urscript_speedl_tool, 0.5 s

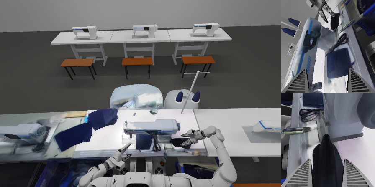R 378 1256 477, -54 83 11, 20 1 98, 78. L -115 1147 362, 64 44 63, 0 82 -57, 98. Camera 1319, -2 75 66, 100 2 0

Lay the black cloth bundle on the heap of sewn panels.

speedl(in_tool([-0.002, 0.000, 0.002, 0.00, 0.00, 0.00]), a=5) # right
rq_move(84) # right
speedl(in_tool([0.000, 0.000, 0.000, 0.00, 0.00, 0.00]), a=5) # left
rq_move(43) # left
